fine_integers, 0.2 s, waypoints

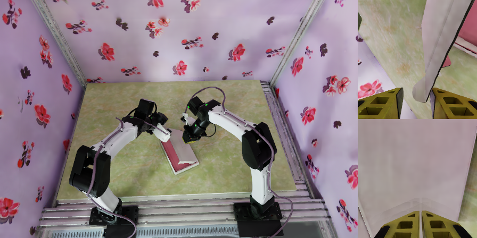R 299 -11 106, -20 47 -86, 33 -80 -51, 0. L 382 97 141, 46 -47 -76, -46 60 -65, 29. Camera -150 43 986, 55 -2 -84, -3 -100 1
29861,-1135,10555,-25686,-5121,1421,0,38212,9690,14089,-9006,25420,-9095,2877

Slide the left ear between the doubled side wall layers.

29849,-1137,10573,-25690,-5102,1436,0,38232,9797,14073,-9789,25561,-9312,2404
